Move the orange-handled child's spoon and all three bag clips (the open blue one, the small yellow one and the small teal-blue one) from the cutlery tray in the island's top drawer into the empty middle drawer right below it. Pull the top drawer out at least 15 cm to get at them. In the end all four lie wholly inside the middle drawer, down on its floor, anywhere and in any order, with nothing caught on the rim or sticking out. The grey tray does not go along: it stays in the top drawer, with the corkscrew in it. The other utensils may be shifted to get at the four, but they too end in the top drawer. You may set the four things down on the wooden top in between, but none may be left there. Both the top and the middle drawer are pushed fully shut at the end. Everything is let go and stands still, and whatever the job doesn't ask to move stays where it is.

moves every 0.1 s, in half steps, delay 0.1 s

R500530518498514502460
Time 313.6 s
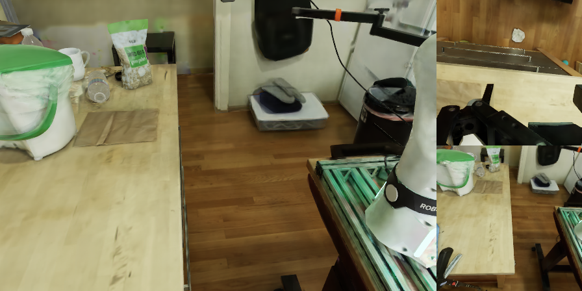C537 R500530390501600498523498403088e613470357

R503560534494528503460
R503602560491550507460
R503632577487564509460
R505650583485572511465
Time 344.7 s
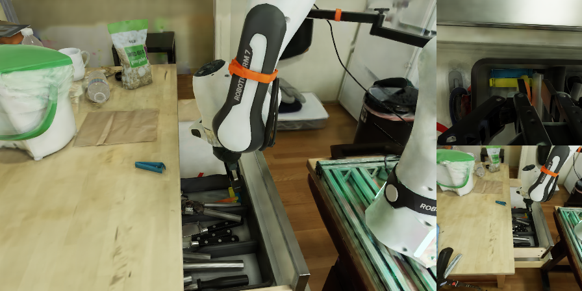C537 R511648397519598503515500401024e547484363

R490486505496496504500
R494482503496496504500
R496482502496496504500
R498482498
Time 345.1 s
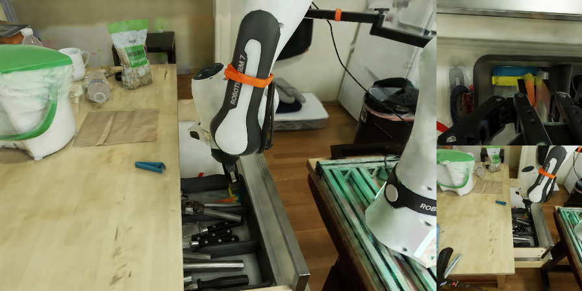C537 R509649398518598503516500401024e545486364

R500484496
R503488494
R507492493
R511496493
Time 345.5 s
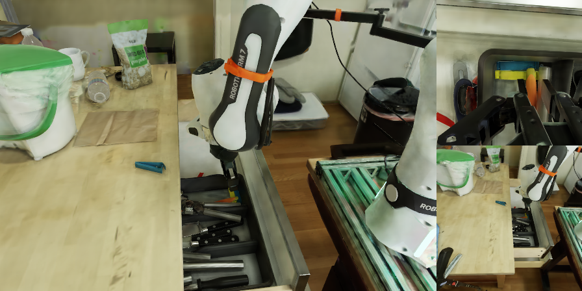C537 R508648399516599503518500402024e546485365

R513498493
R509500495
R504500498
hold
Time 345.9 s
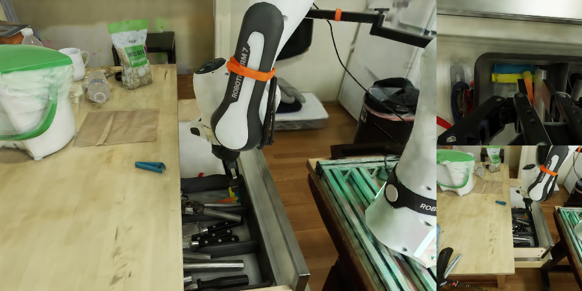C537 R509647398517599502518499402024e547484364

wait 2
R497524506
R497546510
R495558512
R493566515
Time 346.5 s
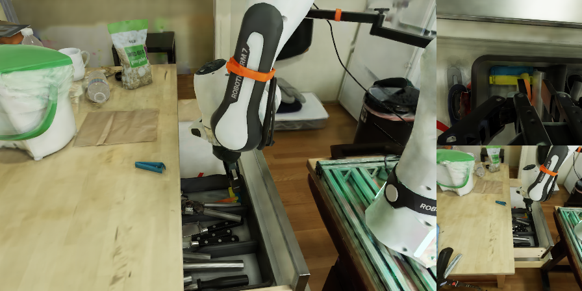C537 R510648397518598501517498401024e546485365

R486564519
R482562517
R482552517
R483544515
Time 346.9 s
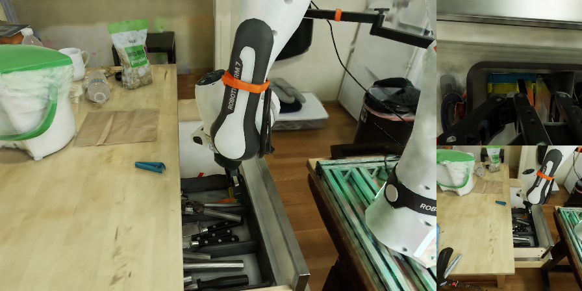C537 R511654397519598500517497401024e542489367

R483538515
R483536513
R483530513
R485526513
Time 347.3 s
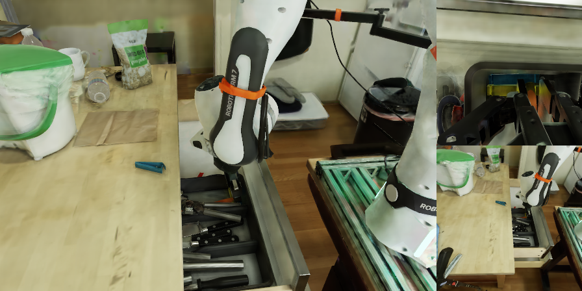C537 R511657398519598500517497401024e540491368

R485524513
R485524511
R485524511
R485524511
R487524509
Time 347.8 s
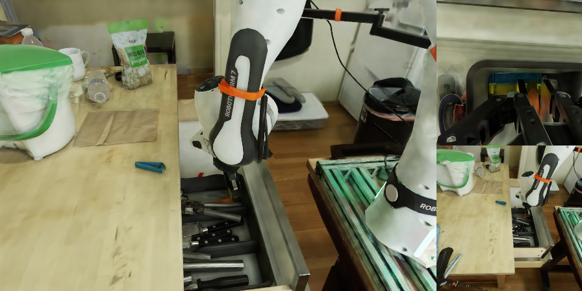C537 R510657398518598501517497401024e540491368

R493520505
R496514502
R500506498
R502506498
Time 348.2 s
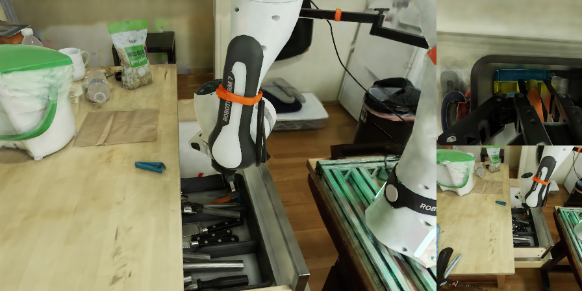C537 R509660399517599502517499402023e538493369

R502506498
R502506498
R504506498
R504506498
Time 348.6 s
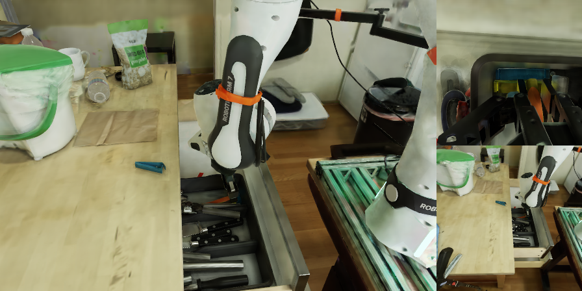C537 R508660399517599502517499402023e538494369

R504506498
R504502500500500498476
R502500500500500498476
R504500500500500498479
R506500499500500496486
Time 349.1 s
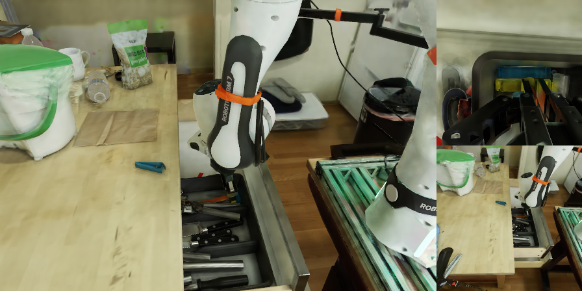C537 R508660400517599502517499402014e537494369

R510494501503504494486
R512490503503510490486
R514484505505514486490
R517478508506518482490
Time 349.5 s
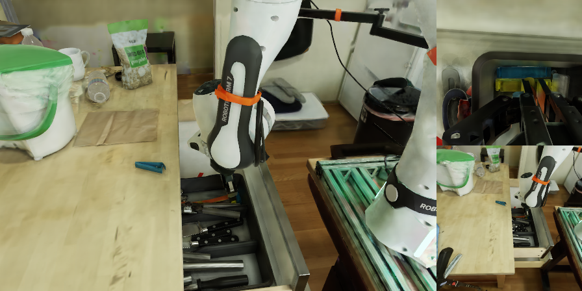C537 R508660400517598502516499401014e537494368

R519472508506518480490
R519466508508520481490
R529450509507518487490
R539436510507518491490
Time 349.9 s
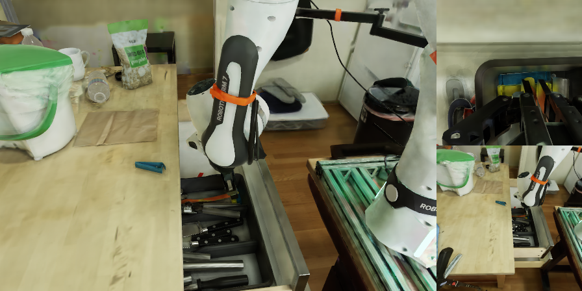C537 R510658401524597503509500400014e537493365

R554414507507518495490
R564394500504518496490
R562368485502518500490
R557350471500520504490
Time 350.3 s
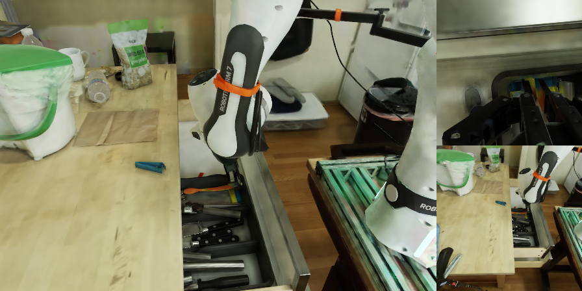C537 R513652404525597504502504400014e542489363

R542322454497522510490
R533302441495524512490
R525290428493526515490
R521286422492528517490
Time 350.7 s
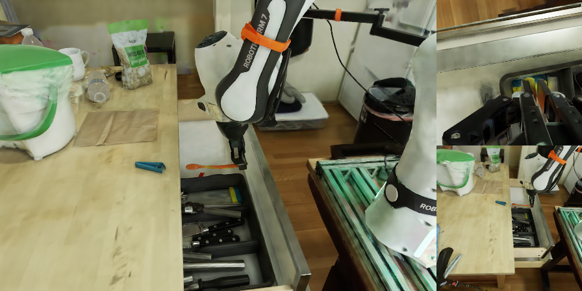C537 R515631403522597504493505400014e561476361

R484326404493524513490
R449368391493518509490
R414428380496512502490
R388472378499510494490
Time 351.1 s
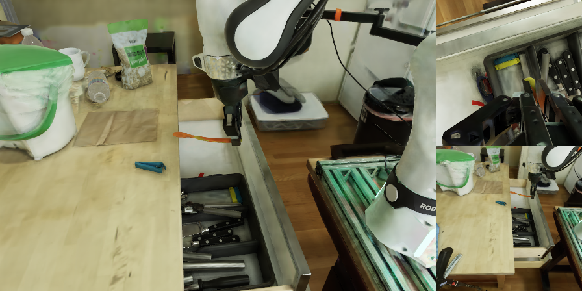C537 R507606392512599498483501402014e586468361

R372500384499508488490
R361514395501508486490
R358518405501508484490
R355516411501508484490
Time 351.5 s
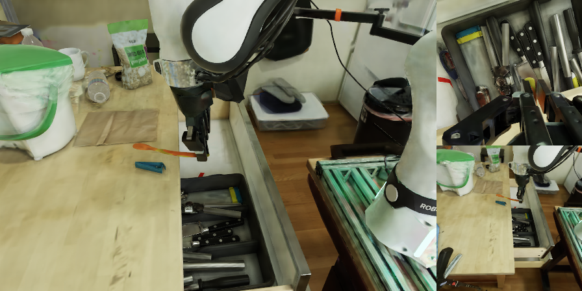C537 R487604374511599496481498402014e576470356

R374514427501508486490
R393510438501508488490
R433524464503506488490
R464536481503506490490
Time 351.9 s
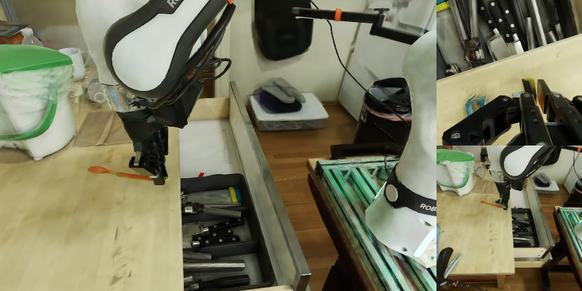C537 R469607362513599495480498402014e559476350

R488536495503506490490
R502532500503506492490
R504518502502506496490
R502508502502506498490
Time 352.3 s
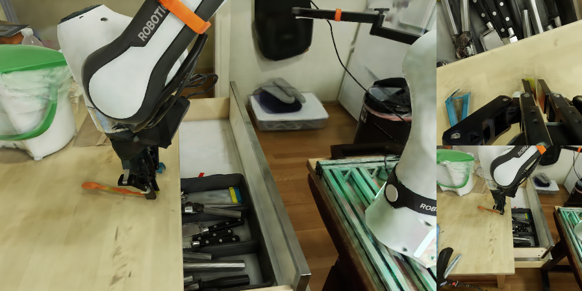C537 R464615360517598496479500402014e550481348

hold
R504502502
R504502502
R504502502
R504502502
R504502502
R504502502
R504502502
R504500502502504498516
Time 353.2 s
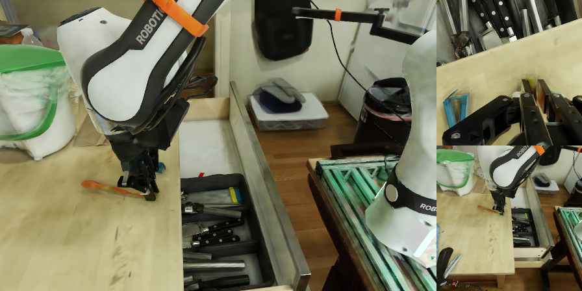C537 R464616359517598496479499402014e549482348

R504500502502504498516
R506468505502504498516
R507436507502504498508
R528420527504516498528
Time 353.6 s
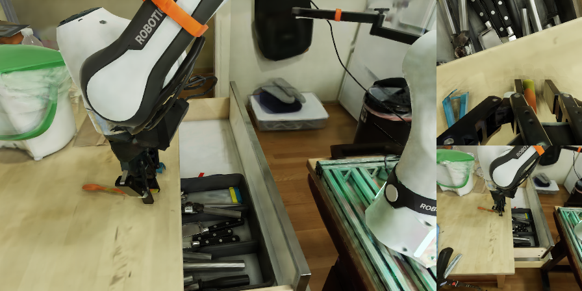C537 R463615359517599496479499402030e550481348

R550408545506528497528
R593420583510550497525
R629438610514566497515
R658456625514576497506
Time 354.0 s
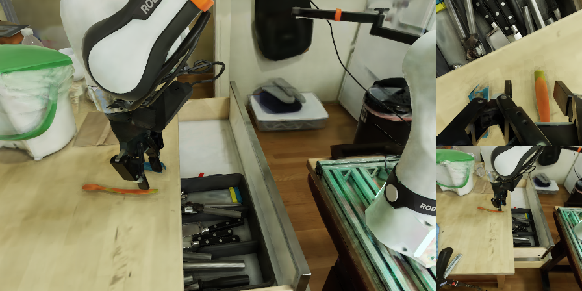C537 R465608367515599496464502407055e555478350

R668466625514580499500
R657478612516580501500
R644488599516582503500
R621530579514578505500
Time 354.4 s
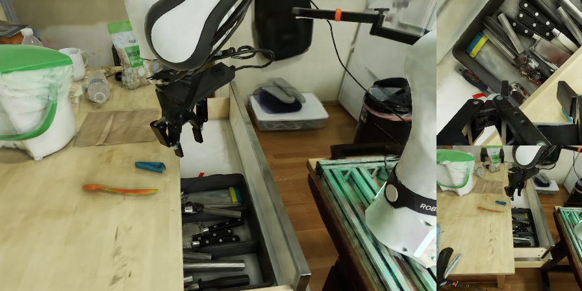C537 R484605388515599498430509429058e566473356

R602570567513574507500
R574620549513568507500
R551656533512564505500
R535674517508552505500
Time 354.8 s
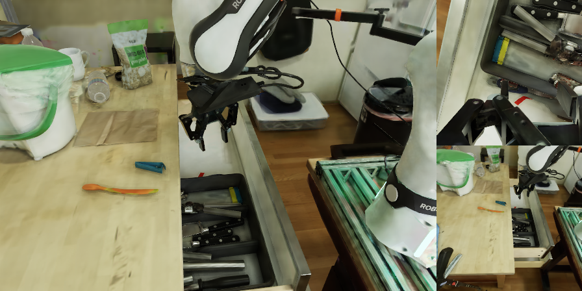C537 R496616399509600499409508460058e568473360

R527682512508540505500
R525658508506524505500
R524630506502510504500
R516574505
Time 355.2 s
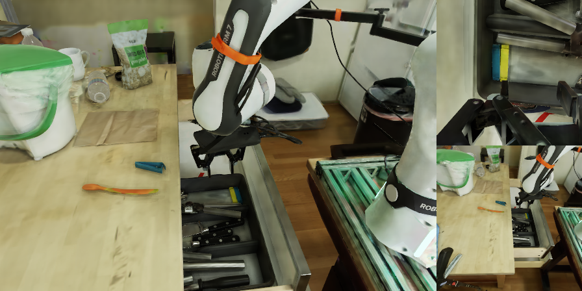C537 R499639401506600501402506480058e550481359

R501528506
R492496503
R488482499
R492480495
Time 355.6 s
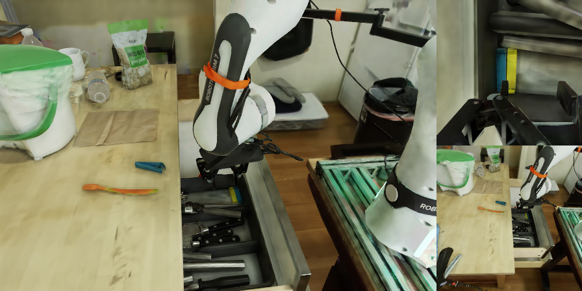C537 R502650402506600501402506482058e542488363

R497482494
R503486494
R507490493
R511494493
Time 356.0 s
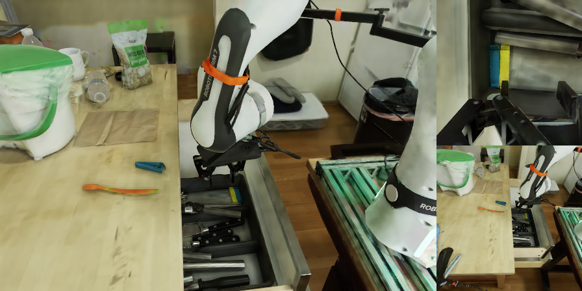C537 R500648402504600501402504481058e543487363

R513498491
R511500493
R507500495
hold
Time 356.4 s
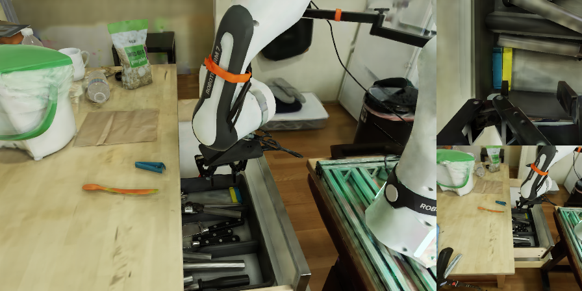C537 R501648402504600500402504481058e544487363

hold
hold
hold
R504524504502506504500
R509546507501510508500
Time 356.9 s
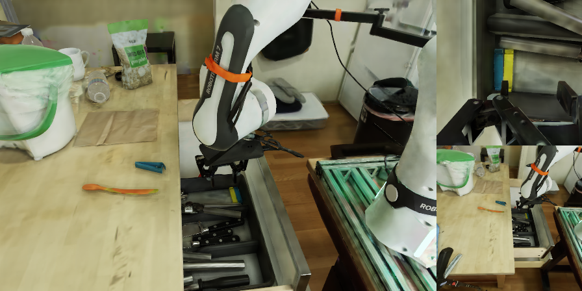C537 R502648401504600500402504481058e544487363

R511558511501510508500
R512568519504506504500
R510566519506504503500
R503562516506502501500
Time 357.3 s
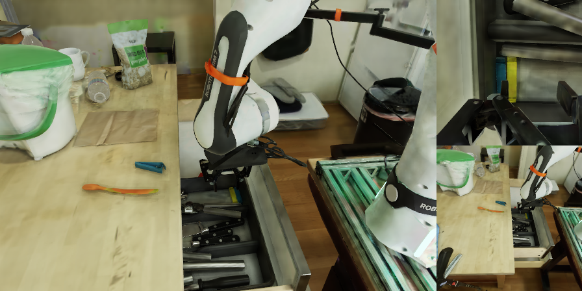C537 R504653400501600497401501485058e542489368

R495558516506500501500
R491554515506500503500
R488542517506500503500
R488534517506500503500
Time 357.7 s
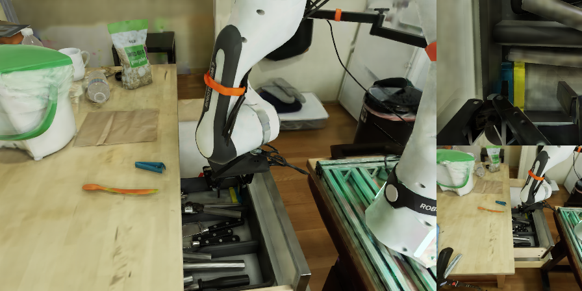C537 R505659400501600497401501486058e539493372

R490526517506500501500
R491522515506502501500
R491520515506502501500
R493520515506502501500
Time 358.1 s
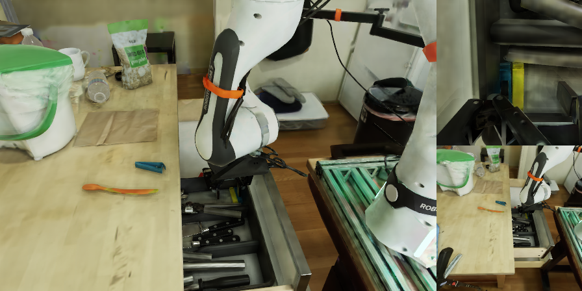C537 R505660400501600497401501485058e539494373

R493518513506500501500
R495514508
R495510506
R498510504
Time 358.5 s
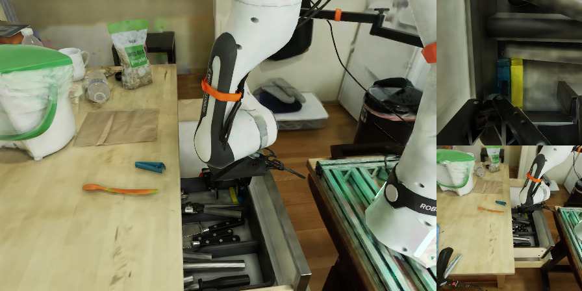C537 R504661402501600499401501486058e537495373

R498510504
R498510504501500506460
R498510504501500512460
R500508504499498514460
